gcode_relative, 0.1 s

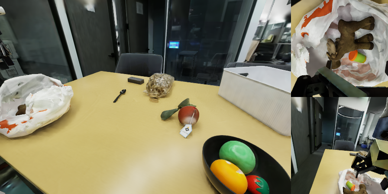R 313 350 230, 5 -5 -100, 44 90 -2, 88. Camera 139 -360 340, 78 41 -46, 46 -89 -2

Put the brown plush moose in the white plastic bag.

G4 P0
